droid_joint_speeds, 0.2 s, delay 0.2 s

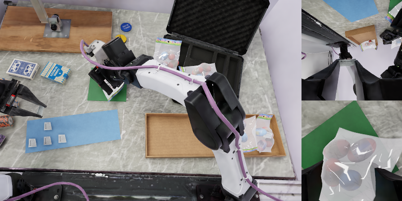R joints 43 131 98 -17 -8 -9, 392 94 25, 36 54 -76, 83 -56 -1, 68. L joints 16 88 71 -86 30 -50, 216 257 168, -6 -55 -84, 94 -31 13, 25. Camera 13 4 707, 41 -9 -91, 0 -100 9

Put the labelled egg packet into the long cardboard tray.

[0.00, 0.00, 0.00, 0.00, 0.00, 0.00, 0.38, 0.00, 0.00, 0.00, 0.00, 0.00, 0.00, 0.78]
